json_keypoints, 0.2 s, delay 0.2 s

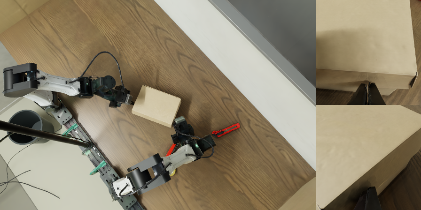R 397 -192 94, 24 84 -49, 97 -26 2, 0. L 293 10 98, 45 -67 -59, -83 -56 -1, 0. Camera 215 -277 1225, 15 17 -97, 77 -64 0
{"right": {"points": [368.3, -292.8, 152.4, 387.0, -189.3, 93.8, 406.3, -194.5, 94.2]}, "left": {"points": [238.7, 91.0, 167.9, 284.7, 4.9, 97.5, 301.3, 16.0, 97.6]}}

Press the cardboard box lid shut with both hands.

{"right": {"points": [367.4, -287.1, 130.3, 383.5, -180.6, 76.4, 402.9, -185.5, 76.3]}, "left": {"points": [233.0, 93.5, 150.0, 276.4, 6.3, 79.2, 293.2, 17.1, 78.9]}}
